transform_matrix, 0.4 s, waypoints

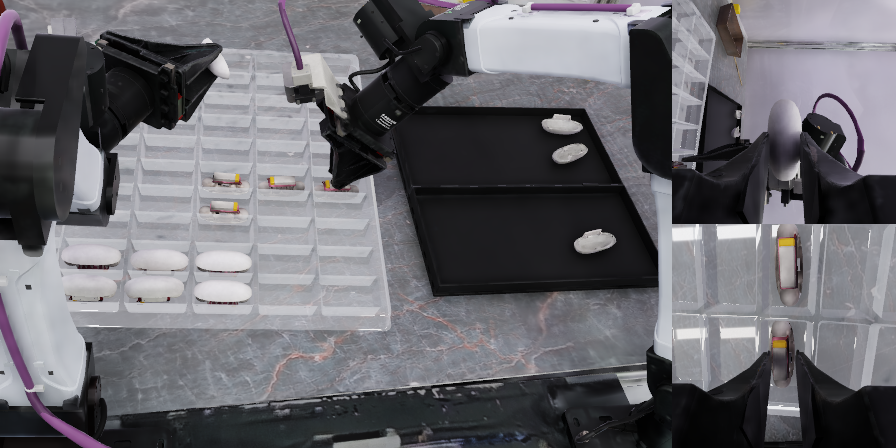R 347 11 46, -1 59 -81, 100 0 -2, 20. L 387 172 181, 85 -52 -2, 2 0 100, 22. Camera -266 190 713, 61 -20 -77, -12 -98 16
right matrix: 0.006 1.000 -0.015 0.347 0.811 0.003 0.585 0.011 0.585 -0.016 -0.811 0.046; gripper: 0.020
left matrix: 0.524 0.024 0.851 0.387 0.852 0.003 -0.524 0.172 -0.015 1.000 -0.019 0.181; gripper: 0.022

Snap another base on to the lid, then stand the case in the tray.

right matrix: -0.018 1.000 0.018 0.349 0.794 0.003 0.609 0.011 0.608 0.026 -0.793 0.068; gripper: 0.019
left matrix: 0.521 0.025 0.853 0.386 0.853 0.003 -0.522 0.172 -0.016 1.000 -0.019 0.180; gripper: 0.000
